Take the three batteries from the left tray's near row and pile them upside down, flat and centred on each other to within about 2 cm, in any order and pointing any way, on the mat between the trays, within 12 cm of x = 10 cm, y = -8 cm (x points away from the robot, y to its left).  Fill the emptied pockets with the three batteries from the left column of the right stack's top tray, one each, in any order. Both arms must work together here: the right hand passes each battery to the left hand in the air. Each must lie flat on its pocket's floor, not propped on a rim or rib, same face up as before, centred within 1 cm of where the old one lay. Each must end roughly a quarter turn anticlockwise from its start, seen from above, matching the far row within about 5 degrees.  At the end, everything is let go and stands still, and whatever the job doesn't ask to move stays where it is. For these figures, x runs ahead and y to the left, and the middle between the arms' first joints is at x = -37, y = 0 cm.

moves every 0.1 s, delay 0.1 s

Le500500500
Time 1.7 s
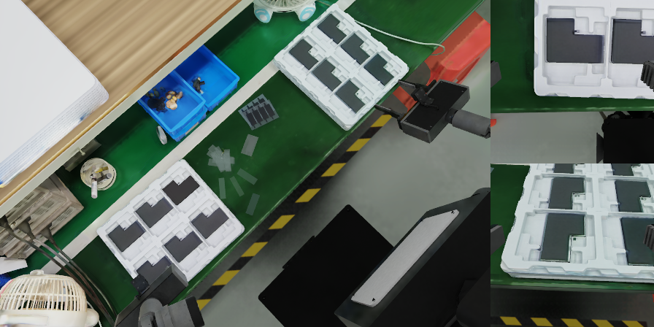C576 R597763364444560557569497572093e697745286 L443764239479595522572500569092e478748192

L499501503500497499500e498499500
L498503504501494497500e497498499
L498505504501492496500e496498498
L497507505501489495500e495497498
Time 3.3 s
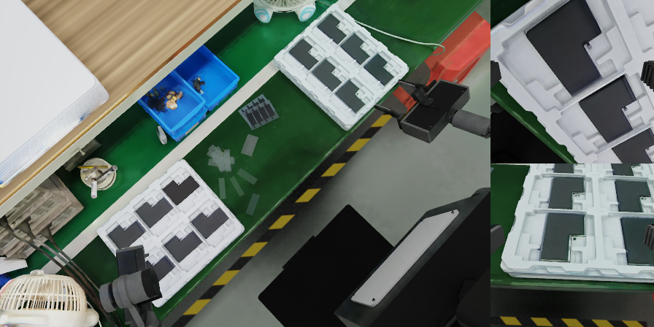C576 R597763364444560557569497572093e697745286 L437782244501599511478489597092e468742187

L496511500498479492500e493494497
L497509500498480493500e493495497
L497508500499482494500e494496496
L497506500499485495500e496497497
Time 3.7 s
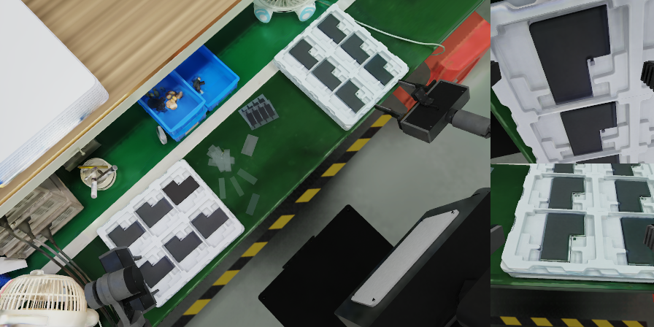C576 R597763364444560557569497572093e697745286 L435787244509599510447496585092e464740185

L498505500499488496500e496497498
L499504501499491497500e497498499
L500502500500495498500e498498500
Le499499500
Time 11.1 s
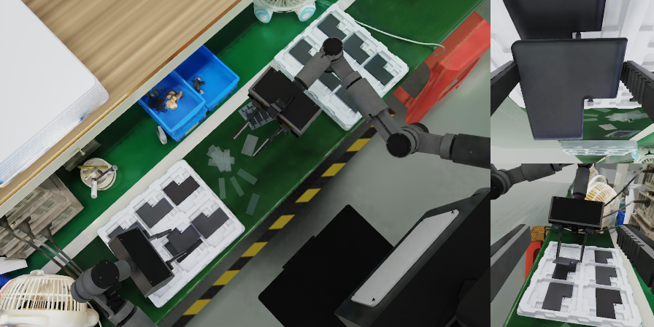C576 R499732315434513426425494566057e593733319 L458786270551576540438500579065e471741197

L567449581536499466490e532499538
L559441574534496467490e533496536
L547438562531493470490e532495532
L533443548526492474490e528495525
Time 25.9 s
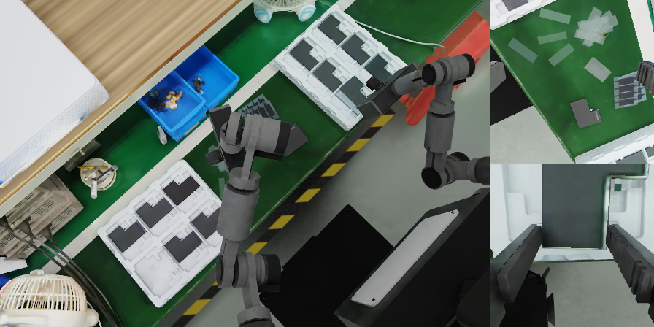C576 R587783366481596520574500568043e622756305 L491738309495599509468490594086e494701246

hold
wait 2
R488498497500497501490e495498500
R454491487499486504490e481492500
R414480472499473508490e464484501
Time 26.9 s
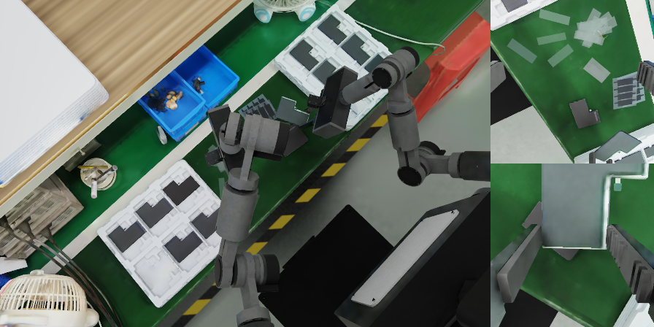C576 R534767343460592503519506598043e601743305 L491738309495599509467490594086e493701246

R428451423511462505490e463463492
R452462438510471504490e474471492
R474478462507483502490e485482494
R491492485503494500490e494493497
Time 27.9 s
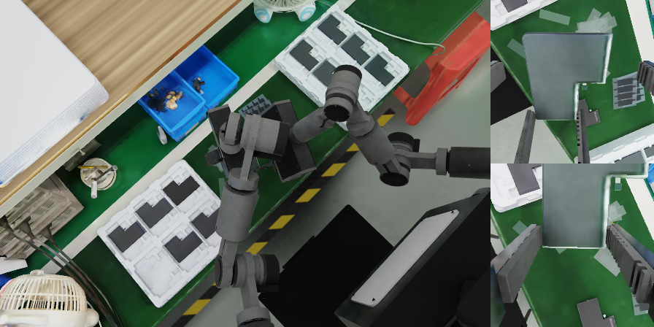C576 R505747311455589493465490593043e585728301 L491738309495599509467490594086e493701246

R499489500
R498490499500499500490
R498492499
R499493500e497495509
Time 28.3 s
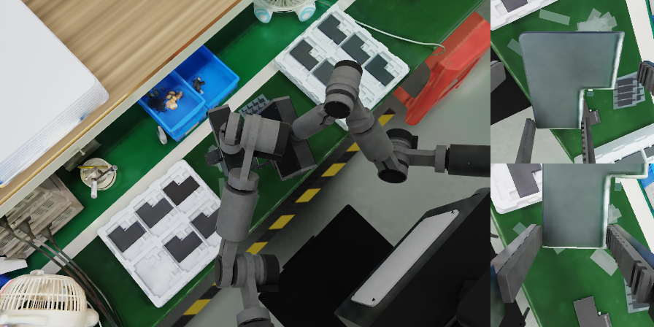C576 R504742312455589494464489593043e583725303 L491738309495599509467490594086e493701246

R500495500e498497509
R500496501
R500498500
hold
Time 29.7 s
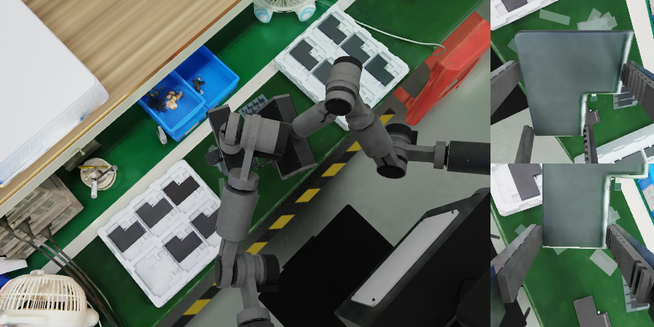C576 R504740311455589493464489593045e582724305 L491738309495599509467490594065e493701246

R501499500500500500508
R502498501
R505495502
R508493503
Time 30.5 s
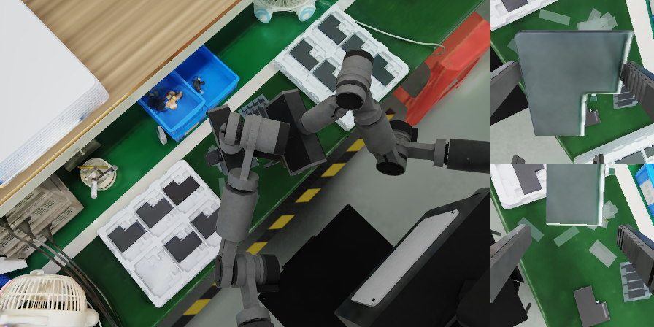C576 R508737313455589493464489593057e582723306 L491738309495599509467490594065e493701246

hold
hold
L496505498499500499490e496503498
L484518492499498495490e487513491
L469535482499494491490e476528481
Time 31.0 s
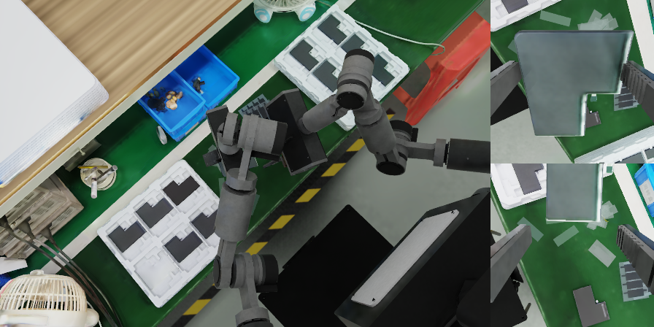C576 R509736313455589493464489593057e582723306 L489739309496600509466490594065e491703244

L457550470499491489490e468540469
L448560458499489489490e464548457
L442564445499488490490e464550445
L440563433499487492490e466548436
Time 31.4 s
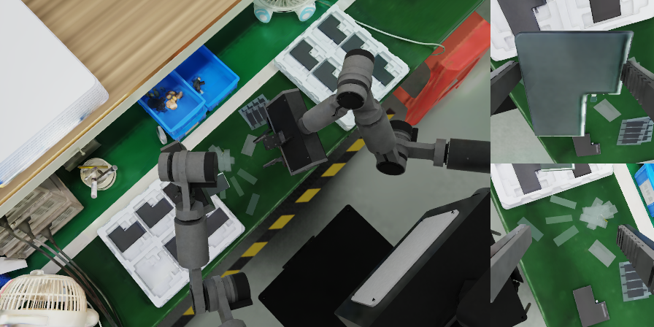C576 R509736313455589493464489593057e582723307 L469761294511599508453498588065e478719230

L441558425499487495490e471542429
L445549421499488498490e477534428
L449538421498489501490e482525431
L459528430498492502490e488516440
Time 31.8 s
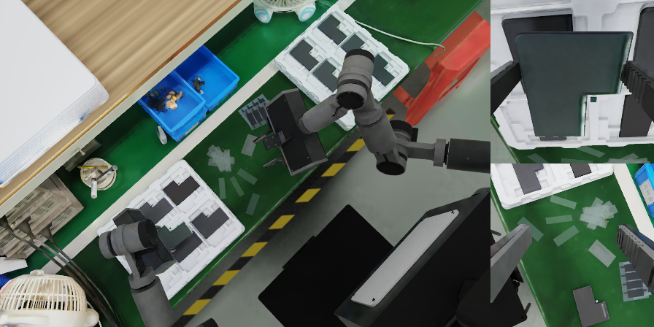C576 R509736313455589493464489593057e582723307 L444784262515598510437502578065e466735202

L472517448499495502490e493509455
L484508469499497502490e496504474
L494503487e498501490
L499501497
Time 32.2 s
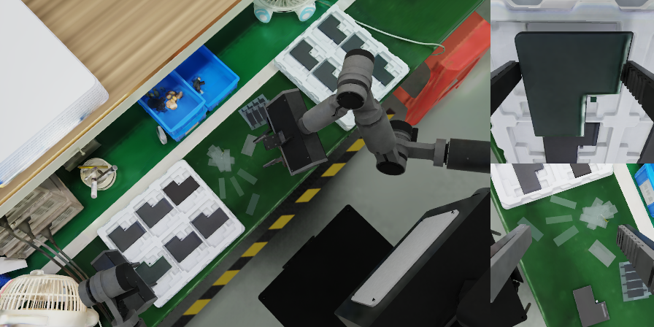C576 R509736313455589493464489593057e582723307 L433790243511599509432501573065e463739185

hold
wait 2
L502504500
L503507500
L502508500
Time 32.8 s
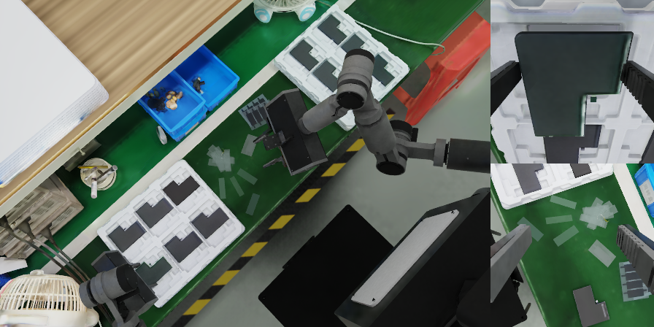C576 R509736313455589493464489593057e582723307 L433790243511599509432501573065e463739184

L501508500
L501509500
L501509500
L500508500
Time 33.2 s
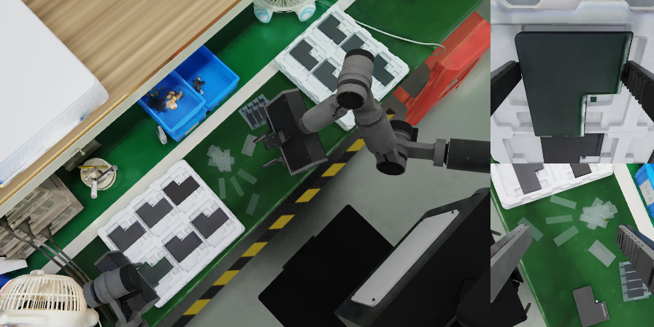C576 R509736313455589493464489593057e582723307 L434794243511599510432500573065e464741183

L500508500
L500506500
L500504500
L500502500500500500514
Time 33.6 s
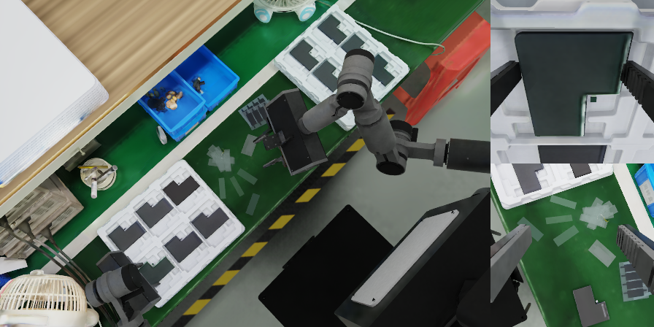C576 R509736313455589493464489593057e582723307 L434797243511599510432500573065e465741183

L500501500500500500506
L500499500
hold
L500494500
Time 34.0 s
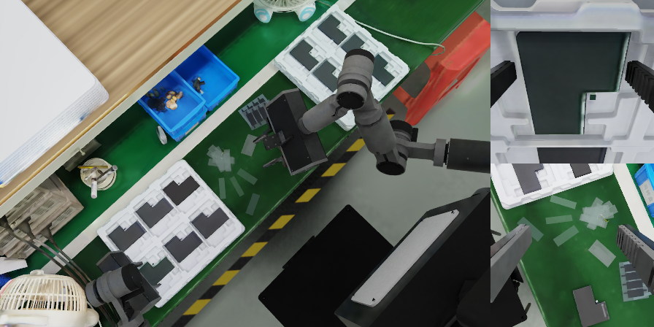C576 R509736313455589493464489593057e582723307 L434797243511599510432500573072e465741183

L500489500
L500487501500500500509
L500487501500500500509
L500488500
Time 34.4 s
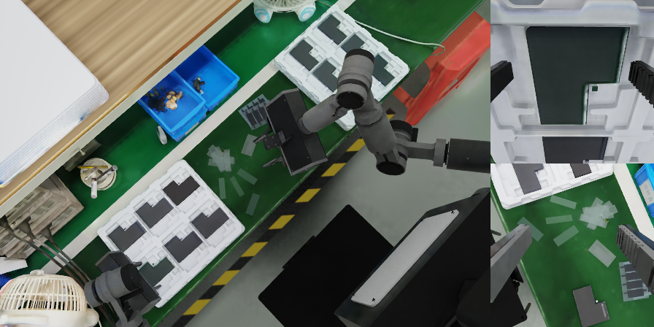C576 R509736313455589493464489593057e582723307 L434795243511599509432501573076e464741183

L500488500
L500493500
L500498500
hold
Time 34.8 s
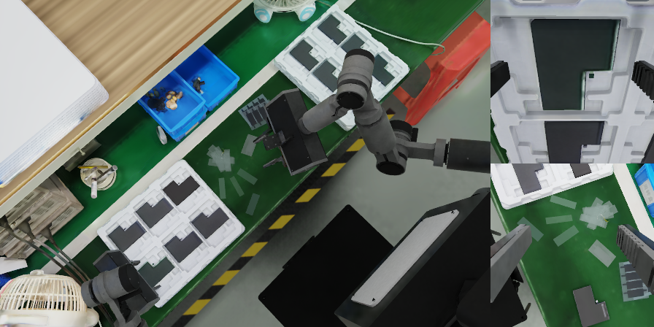C576 R509736313455589493464489593057e582723307 L434790243511599509432501574080e464740185

hold
L518501519e507503513
L554501554501499499500e523509537
L561498559e527509541
L530497529e514504520
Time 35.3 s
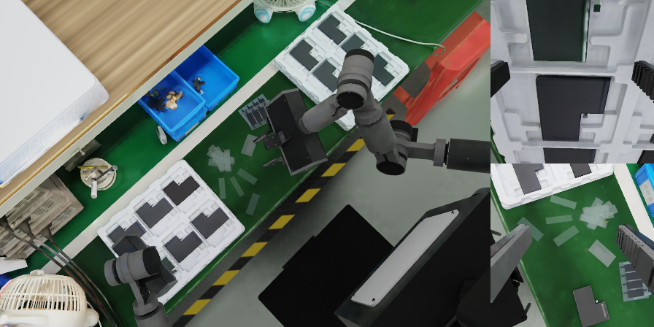C576 R509736313455589493464489593057e582723307 L448790257512599510431501573080e468742192

L506499506
hold
hold
hold
R498500501497498503500 L499504499501501500493
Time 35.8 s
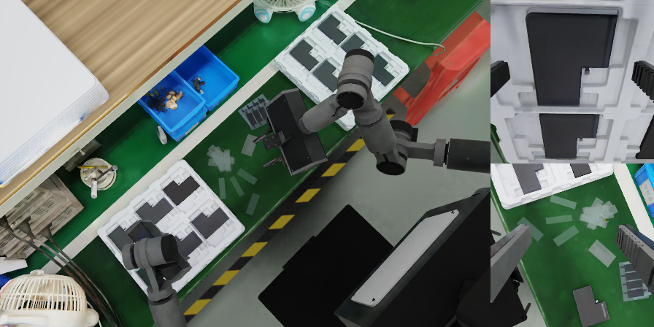C576 R509736313455589493464489593057e582724307 L453790262513599511432501573080e472742197

R496500501494495507500 L498509498501501500493
R495500502494495509500 L498511498
R495500501494495509500 L499510499500501500500
R496501501493494508500 L500510500
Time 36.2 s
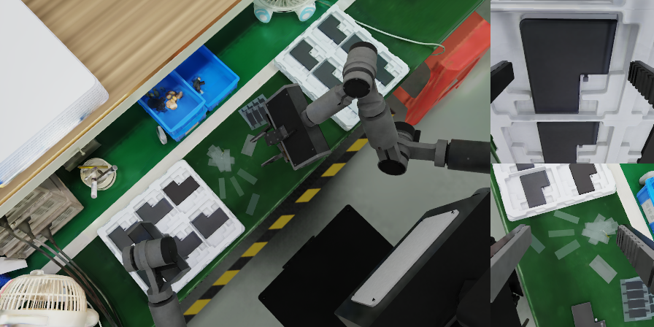C576 R507736313447583483459492591057e584727308 L452792262512599512433500574075e472743196

R496500502493494508500 L500510500
R495500502493495508500 L500509499
R495500501494495508500 L500507499
R496500501494495509500 L500506500
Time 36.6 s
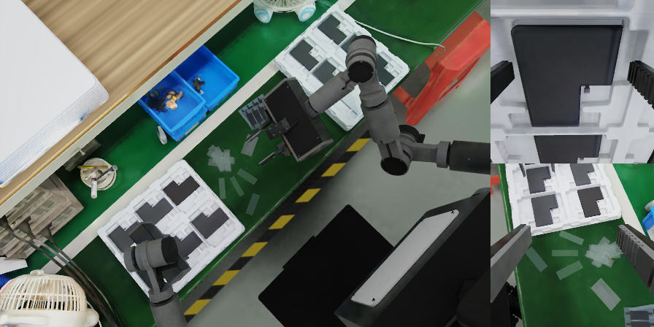C576 R505735314439573470451495587057e587730308 L452796262512598512433499574074e472744195

R496500502493495509500 L500506500
R495501502493495508500 L501507498499500499481
R495500501493494508500 L500502499500500500482
R496500501494494509500 L503504496499500499491
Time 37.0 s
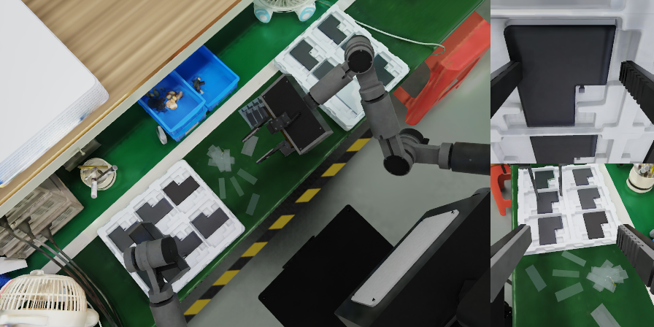C576 R502735314433561457444497583057e590733309 L452796262512598513433499574061e473744194

R496500502494495509500 L501498499
R496500502493495508500 L500496499
R495500502493495508500 L500492499
R496499501494495508500 L500491500
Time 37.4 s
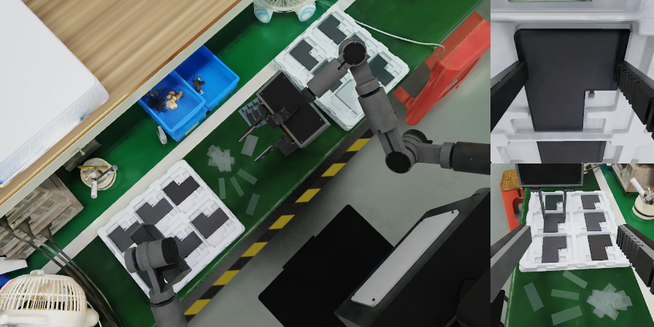C576 R500735314430547446438497578057e592735311 L453797261513599511433500574056e473744194

R497499501495496506500 L500492500
R497500501496497505500 L500493500
R497500501496497505500 L500493500
R498500501496497505500 L500493500
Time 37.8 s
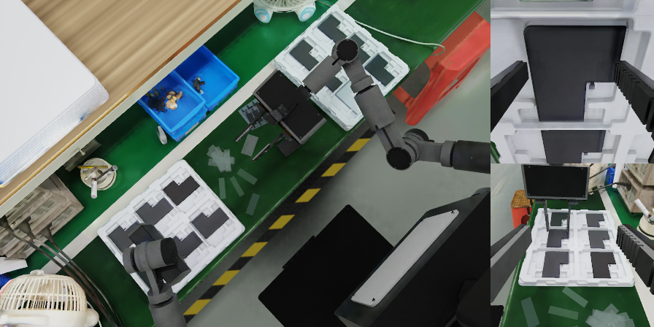C576 R499735314430536438433497574057e593735313 L453793260513599511433501574056e472744195

R498500501497497504500 L500494500
R498500501497497503500 L500495500
R499496501495496506500 L500493500
R500493501494495508500 L500490500
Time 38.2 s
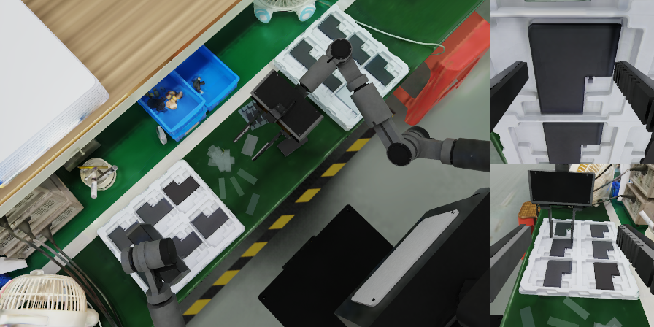C576 R499735314431528433429496571057e593735315 L453791260513599511433501574056e471743196

R500493500494495508500 L500488501
R500492500494495508500 L500488501
R500496500496497505500 L500493500
hold
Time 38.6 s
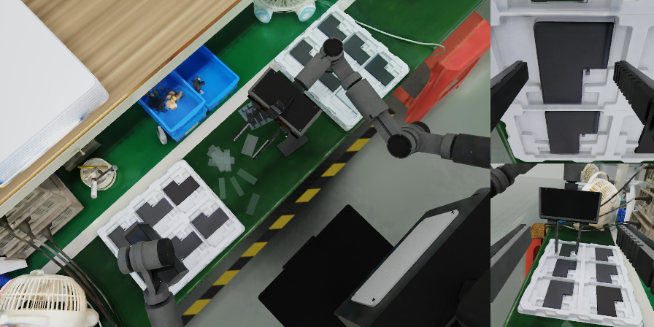C576 R498732314434514426425494566057e593734319 L452786260513599511433501574056e470741197

hold
hold
hold
L501506500500500500517
L502511500500500500517
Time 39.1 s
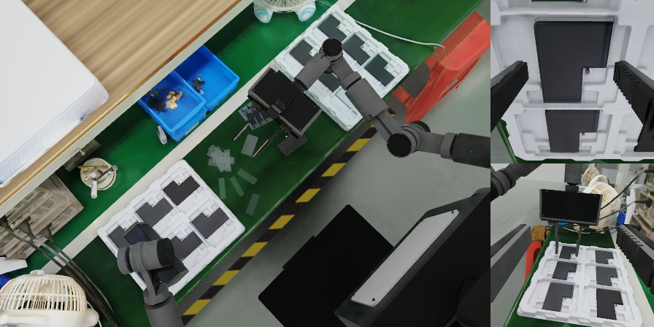C576 R498732315434513426425493566057e593734319 L452786260512599511433500574060e470742197

L502512500500500500509
L502512500
L501512500
L500512500
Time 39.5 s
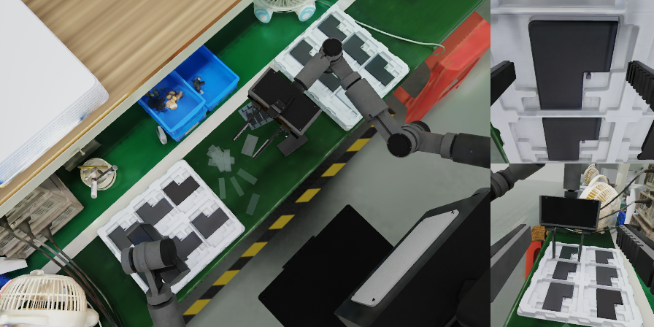C576 R498732315434513426425493566057e593734319 L453790261512599512432500574073e472743195

L500512500
L500511500
L500509499
L500507499
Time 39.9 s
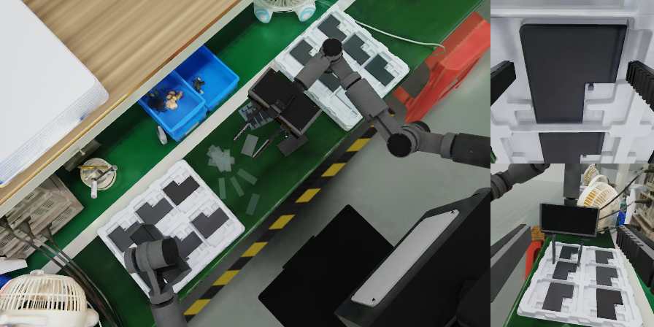C576 R498732315434513426425493566057e593734319 L453795261513599512433500574073e473744194

L500506500
L500505500
L500502500500500500481
L500500500500500500481
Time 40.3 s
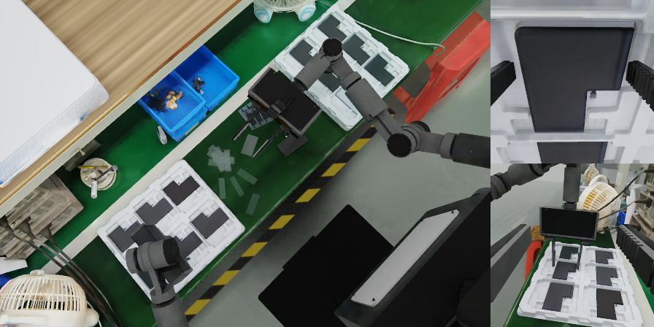C576 R498732315434513426425493566057e593734319 L453797261513598512433500574069e473745194

L500500500500500500490
L500500500500500500490
L500496500500500500490
L500493500
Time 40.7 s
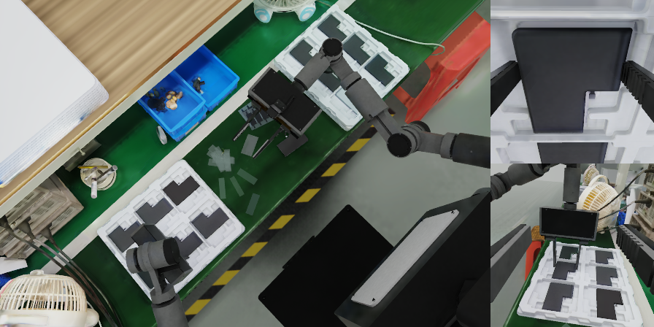C576 R498732315434513426425493566057e593734319 L453798261513598512433500574065e473745194

L500490500
L500489500
L500489500
L500488500
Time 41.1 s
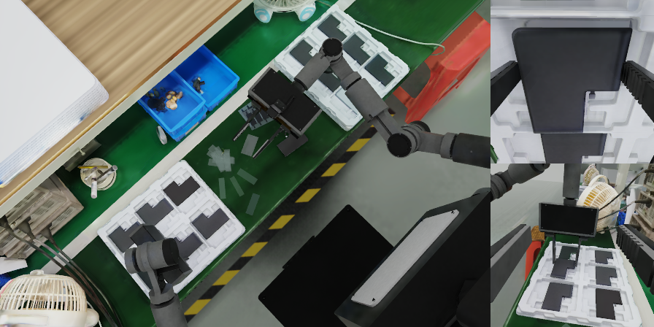C576 R498732315434513426425493566057e593734319 L453794260513599511433501574065e472744194

L500488501
L500489501
L500489500
L500488500
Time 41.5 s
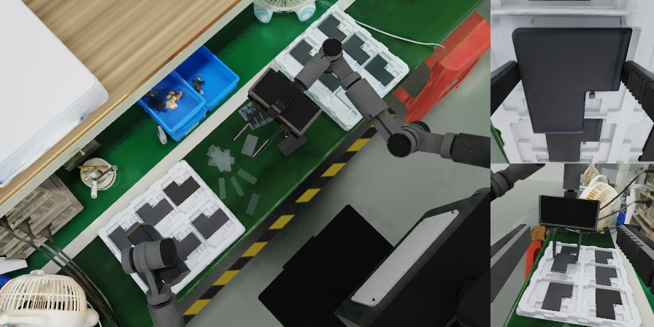C576 R498732315434513426425493566057e593734319 L453789260513599511432501574065e471743196

L500493501
hold
hold
hold
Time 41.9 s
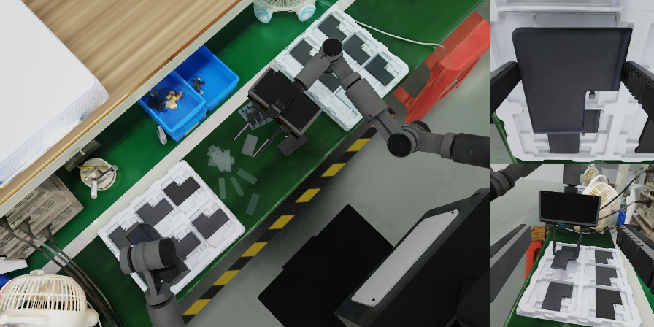C576 R498732315434513426425493566057e593734319 L453787260513599511432501574065e471742197

L504501503501501498490e501500502
L513503511504503491490e504500506
L526504523509505482490e509500512
L539500536515506474490e513501517
L550490548522505469490e517500520
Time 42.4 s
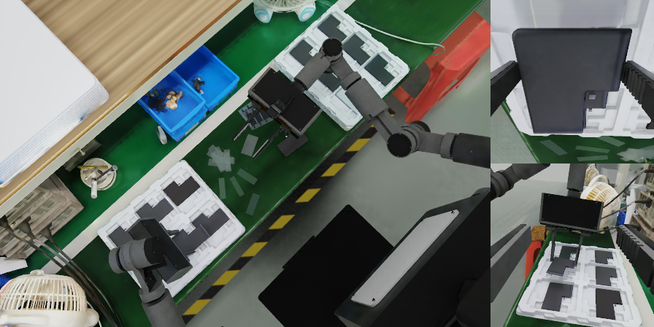C576 R498732315434513426425493566057e593734319 L461788267532593519438506578065e474742200

L556477557528504465490e520499523
L556463562533501463490e522497525
L548447565537496463490e523497524
L536438561536492465490e523495523
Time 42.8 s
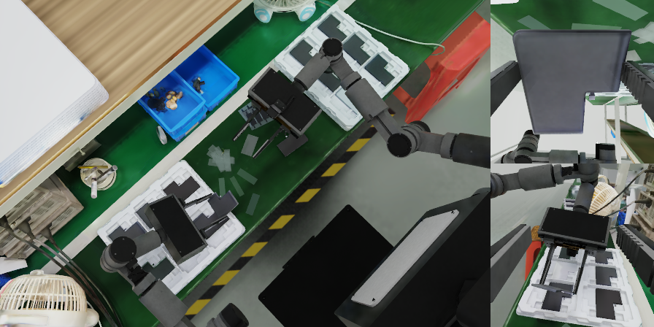C576 R498732315434513426425493566057e593734319 L484776292572547550443500582065e482742210

L523437552533489469490e522494521
L512445540527488474490e519495517
L504457529519489480490e515496513
L500475516511493488490e508497508
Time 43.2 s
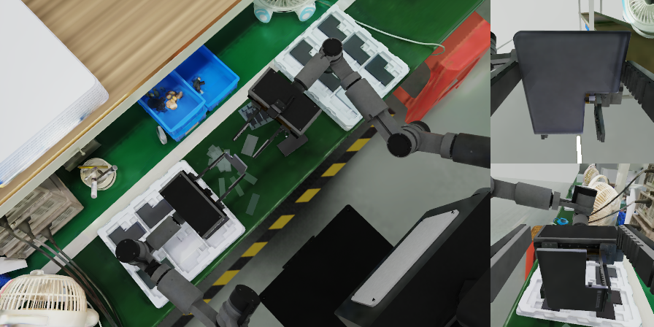C576 R498732315434513426425493566057e593734319 L493754311572492569430492571065e490740218

L500492505504498495490e502498503
hold
hold
hold
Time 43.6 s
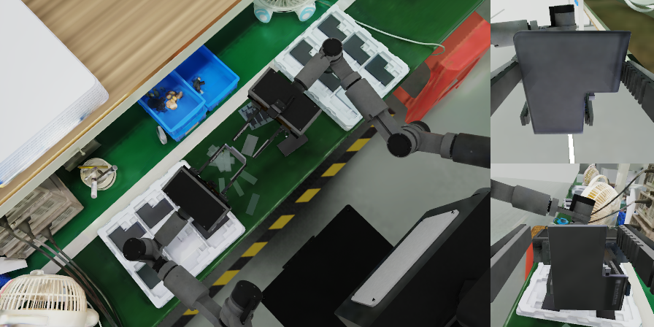C576 R498732315434513426425493566057e593734319 L494748316566477572425493566065e493739220

hold
L503496503
L506492505501499499490
L507492505
L506494504
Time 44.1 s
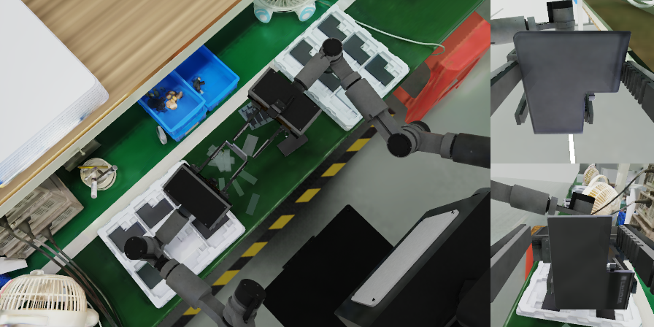C576 R498732315434513426425493566057e593734319 L495745317565476572425493566065e495739221

L506495503501500499490
L505495503
L503497502
L502498502
